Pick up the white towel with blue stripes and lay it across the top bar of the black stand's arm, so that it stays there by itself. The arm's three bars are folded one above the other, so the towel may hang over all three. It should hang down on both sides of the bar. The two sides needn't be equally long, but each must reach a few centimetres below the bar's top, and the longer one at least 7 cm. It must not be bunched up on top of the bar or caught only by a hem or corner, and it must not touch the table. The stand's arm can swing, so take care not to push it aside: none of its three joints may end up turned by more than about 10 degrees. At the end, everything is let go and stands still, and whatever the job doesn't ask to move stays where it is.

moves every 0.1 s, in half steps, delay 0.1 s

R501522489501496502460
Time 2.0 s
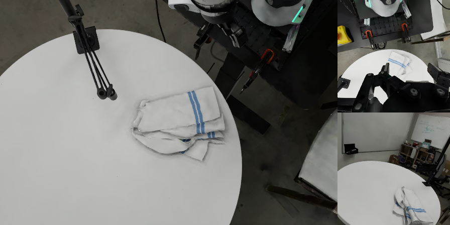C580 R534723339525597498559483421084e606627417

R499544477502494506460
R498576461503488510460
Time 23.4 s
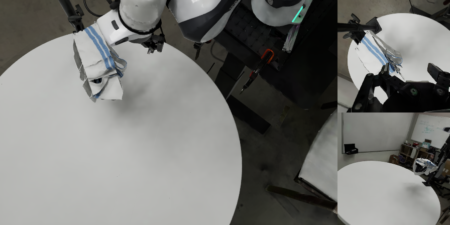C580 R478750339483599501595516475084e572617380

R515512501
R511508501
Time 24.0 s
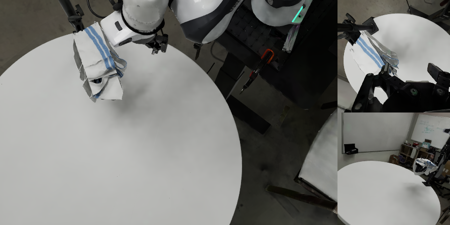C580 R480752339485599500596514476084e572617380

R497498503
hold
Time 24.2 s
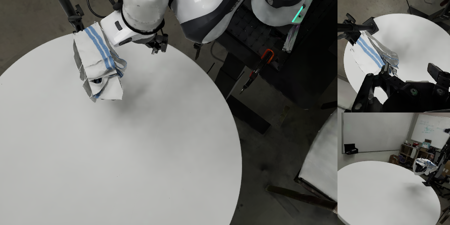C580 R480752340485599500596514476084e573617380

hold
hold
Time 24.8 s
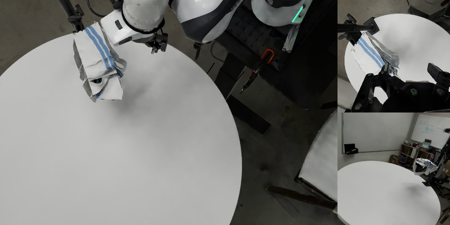C580 R480751340484599500596515475084e573617380

hold
hold
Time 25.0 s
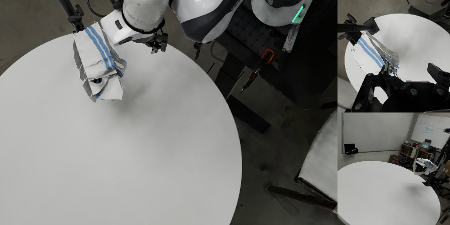C580 R480751340484599500596515475084e573617380

hold
hold
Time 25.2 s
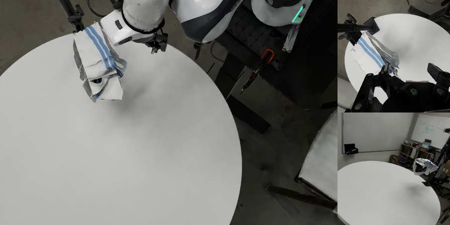C580 R480751340484599500596515475084e573617380

hold
hold
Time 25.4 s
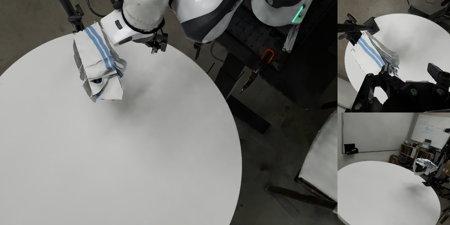C580 R480751340484599500596515475084e573617380

hold
hold
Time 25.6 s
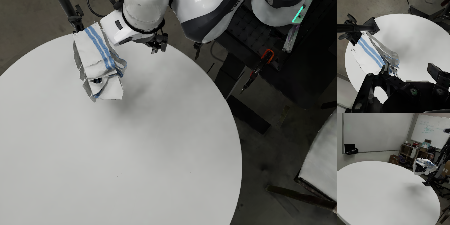C580 R480751340484599500596515475084e573617380

done
